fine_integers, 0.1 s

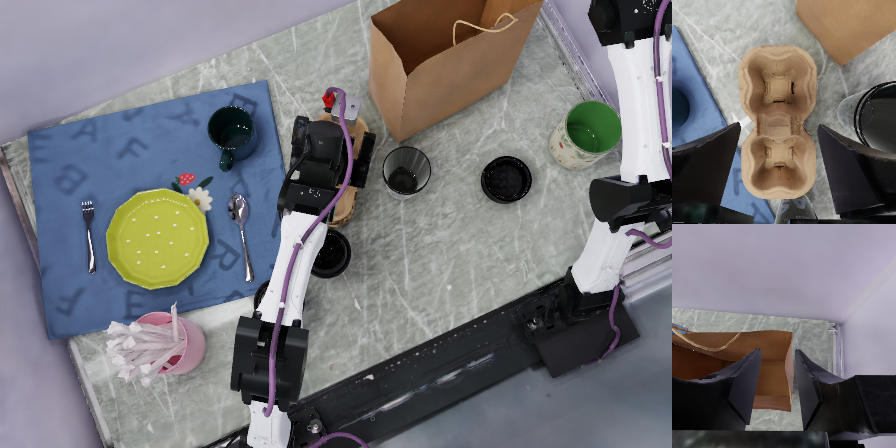R 526 -383 394, 92 10 -38, 9 -100 -4, 39. L 424 -13 127, 56 -45 -70, -63 -78 0, 87. Camera 66 139 1309, 20 -8 -98, -42 -91 -1
52638,-38290,39373,-25414,-811,-17000,3912,42438,-1281,12725,25279,-8862,10598,8661

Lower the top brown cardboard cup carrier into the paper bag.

53328,-38974,38339,-25301,-1450,-17308,3958,42455,-1294,12560,25284,-8933,10575,8716
